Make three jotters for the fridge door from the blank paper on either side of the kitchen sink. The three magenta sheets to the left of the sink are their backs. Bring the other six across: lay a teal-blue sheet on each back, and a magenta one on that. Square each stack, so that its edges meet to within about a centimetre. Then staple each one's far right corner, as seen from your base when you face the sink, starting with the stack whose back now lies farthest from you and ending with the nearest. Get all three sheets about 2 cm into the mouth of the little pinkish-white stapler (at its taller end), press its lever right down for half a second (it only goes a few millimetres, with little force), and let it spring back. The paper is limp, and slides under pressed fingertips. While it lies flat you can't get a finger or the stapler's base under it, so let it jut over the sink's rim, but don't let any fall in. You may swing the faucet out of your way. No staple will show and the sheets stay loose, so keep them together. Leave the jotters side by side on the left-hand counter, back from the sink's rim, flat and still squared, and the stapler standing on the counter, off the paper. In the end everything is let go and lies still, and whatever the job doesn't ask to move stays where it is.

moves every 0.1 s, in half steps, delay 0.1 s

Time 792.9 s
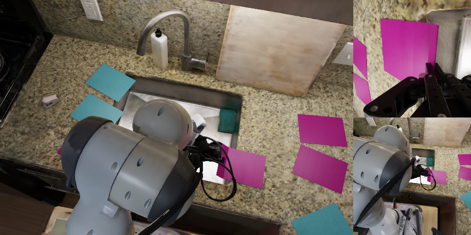C563 R541747339570568480433573516002e480606285

R400378520510494525499
R405384516512496526499
R403392515512496526499
R404410517513496527499
R406424518514498530499
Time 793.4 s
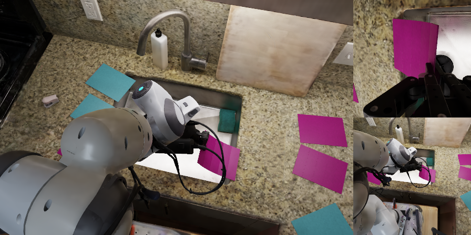C563 R523731345551585485418553521002e458599271

R433448509509498523499
R433460512509500527499
R429468514510502532499
R415468522512504541499
R407464527512506545499
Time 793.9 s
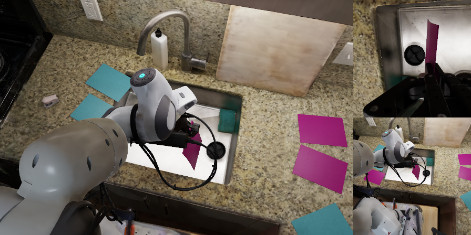C563 R510723350532594494409533526002e449599260

R404460529511506547499
R401458532511504547499
R399460533512504548499
R397460532511504550499
R395462531510502551499
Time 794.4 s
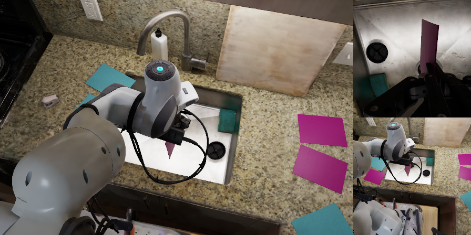C563 R495717357503600505406501534002e450599256

R394460532510502551499
R393460534512502552499
R390462535512502552499
R388466535512502552499
R385470536512500552499
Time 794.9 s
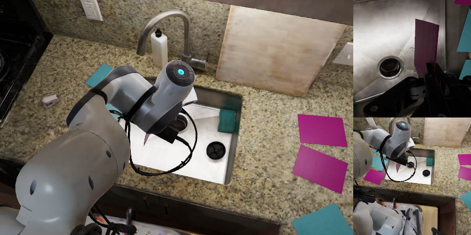C563 R480712364473595517412469537002e453599254

R382478537511500550499
R379486537511498550499
R403494526507496538499
R401502525508496536499
R396504526508498536499
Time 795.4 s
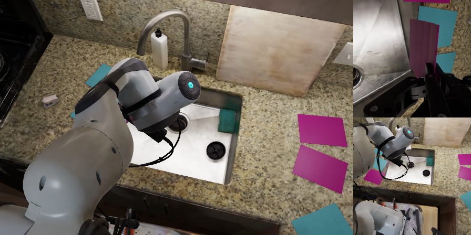C563 R465708371450582529426443535002e455599255

R403504522507496533499
R399510521507496533499
R393514523509498534499
R397514520509498531499
R392518521509496531499
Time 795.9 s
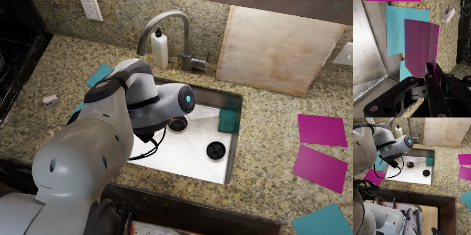C563 R451710377437568537439427531002e457599260

R392518524510496530499
R395516524510496530499
R412512515507494523499
R419510512505494522499
R424504511504494519499
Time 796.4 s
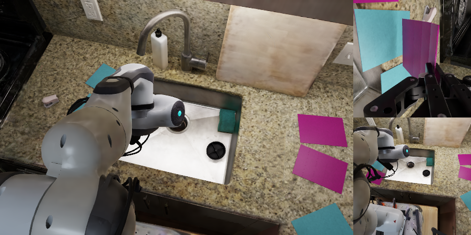C563 R439714381429555544451417527002e459599268

R424500511504494519499
R427498511505492518499
R431496508504492517499
R435496509502492515499
R440494509503492514499
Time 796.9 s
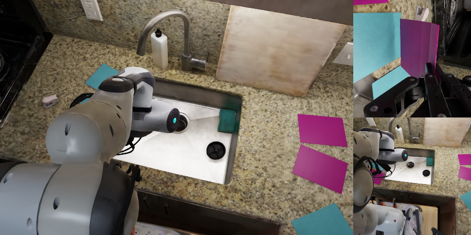C563 R433716383426549547458413524002e460600272

R440492509503492514499
R439492511503492514499
R442492509501492513499
R448492507500492512499
R452490505501492510499
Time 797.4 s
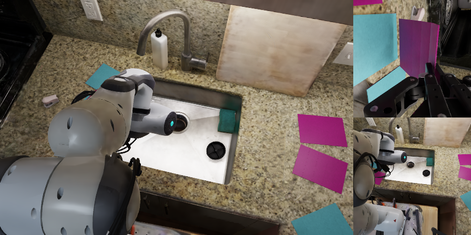C563 R430717384425545548461411523002e460600274

R455488504499492509499
R456486503499490509499
R456486503499490509499
R463490503498492506499
R476496501498496503499
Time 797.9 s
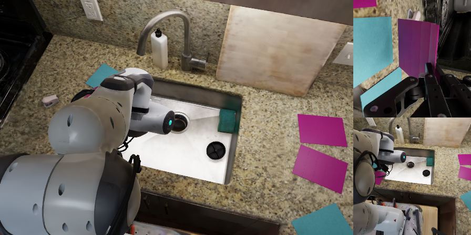C563 R427716385422543547463410521002e460600276

R488498500
hold
hold
R504498498
R504498498
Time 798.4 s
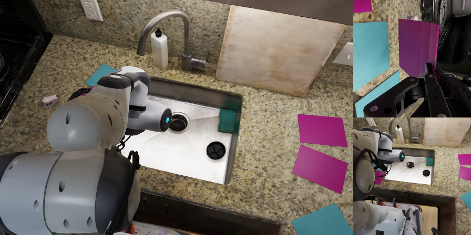C563 R424715385421542545464409521002e460600276

R504498498
R504498498
R504498498
R504498498
R504498498
R504498498
R504498498
R504498498
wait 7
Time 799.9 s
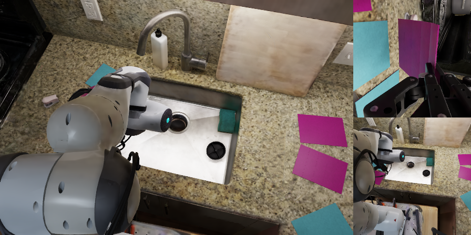C563 R424715385421542545464409521002e460600276

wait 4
R502518504
R506534509
R506546509
R504554509
R510552506
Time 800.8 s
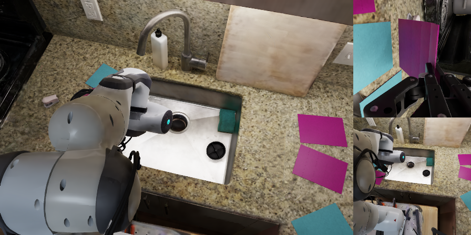C563 R425717384422543545464409522002e460601277

R518546505
R522540502
R525536502
R522538499
R518538497
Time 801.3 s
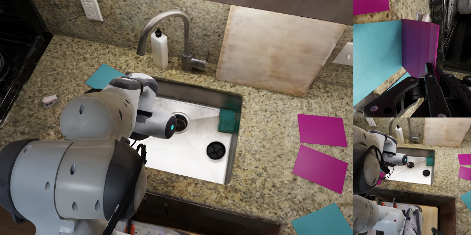C563 R428724383422543546464410523002e462602282

R515542495
R513542494
R513542494
R510542495
R512544496
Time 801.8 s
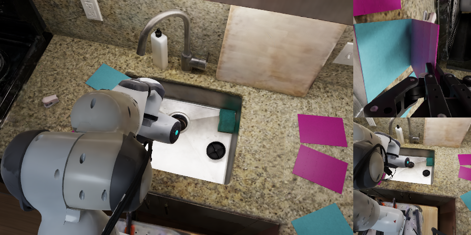C563 R432729382422543546464410523002e464603286

R512548496
R512552496
R509552496
R507550500
R505542503
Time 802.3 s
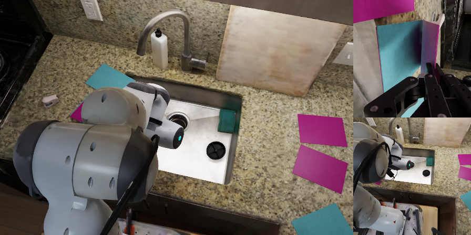C563 R434735380422543546464410523002e466605290

R505536508
R502532511
R502532511
R502532511
R502532511
